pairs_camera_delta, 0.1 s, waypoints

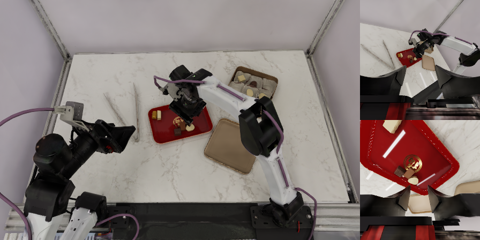R 45 -8 1036, -15 35 92, 60 -71 37, 50. L -168 19 738, 51 -68 53, 76 7 -65, 87. Camera 955, -3 -50 -86

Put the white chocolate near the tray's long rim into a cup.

R: position x=-13 y=+16 z=+6 rotation rx=-0.7 ry=-0.8 rz=-0.9 grip=-1 | L: position x=+0 y=+1 z=+0 rotation rx=+0.0 ry=+0.3 rz=+0.0
